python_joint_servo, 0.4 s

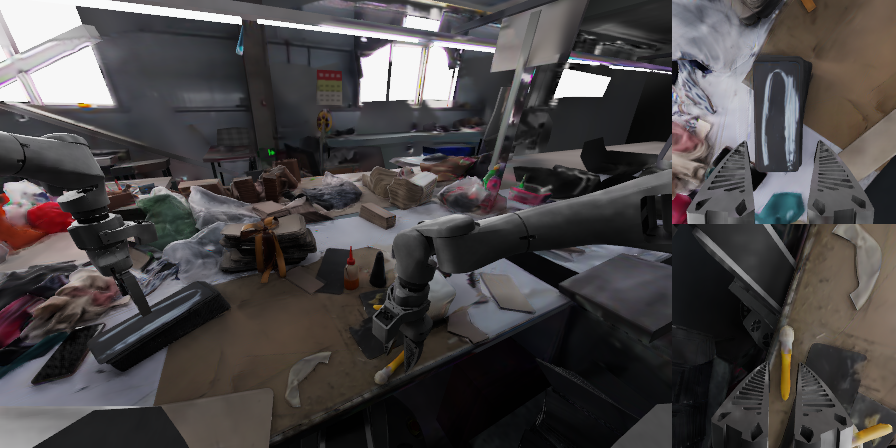R joints 7 -52 -115 -130 0 -39 67, 125 -135 30, 0 0 -100, 78 63 0, 49. L joints -41 64 147 -75 -45 52 -61, 216 548 135, -2 0 -100, -56 -83 1, 119. Base. Camera -239 23 587, 90 -1 -45, -1 -100 0
right.servo_j([0.122, -0.913, -2.000, -2.274, 0.004, -0.675, 1.161])
right.gripper.move(0.049)
left.servo_j([-0.713, 1.114, 2.560, -1.303, -0.789, 0.912, -1.068])
left.gripper.move(0.119)
base.move(0.000, 0.000, 0.000)

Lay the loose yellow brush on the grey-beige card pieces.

right.servo_j([0.128, -0.882, -2.051, -2.245, 0.024, -0.669, 1.108])
right.gripper.move(0.050)
left.servo_j([-1.030, 1.273, 2.730, -1.526, -0.649, 1.018, -1.126])
left.gripper.move(0.120)
base.move(0.000, 0.000, 0.001)
